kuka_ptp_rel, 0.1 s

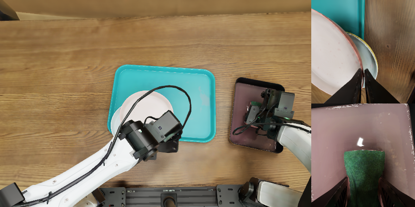R joints -15 83 29 -12 2 6, 277 -331 23, 41 -14 -90, -34 -94 0, 45. L joints -52 80 53 -57 -12 40, 178 78 110, 22 4 -97, -97 5 -22, 3. Camera 67 37 788, 33 1 -95, -2 -100 -2

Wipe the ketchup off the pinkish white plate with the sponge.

R: GRIP(40.1)
L: PTP_REL {A1 -0.09, A2 0.10, A3 -1.65, A4 1.15, A5 0.14, A6 -0.68}
L: GRIP(0.0)
